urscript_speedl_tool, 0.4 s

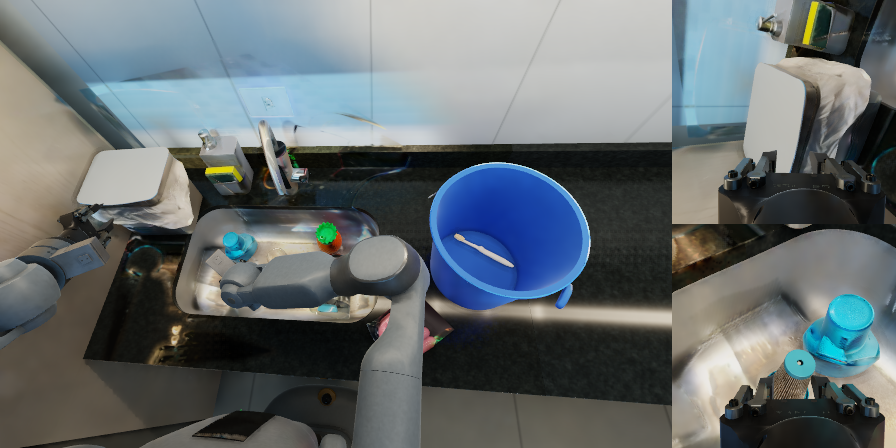R -410 924 327, -45 81 39, 65 0 76, 40. L -565 576 348, -25 57 78, 18 82 -55, 37. Camera 842, -9 89 45, 99 10 0

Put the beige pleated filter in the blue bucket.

speedl(in_tool([0.124, -0.007, -0.202, 0.00, 0.01, 0.00]), a=5) # right
rq_move(255) # right
speedl(in_tool([0.000, 0.000, 0.000, 0.00, 0.00, 0.00]), a=5) # left
rq_move(167) # left
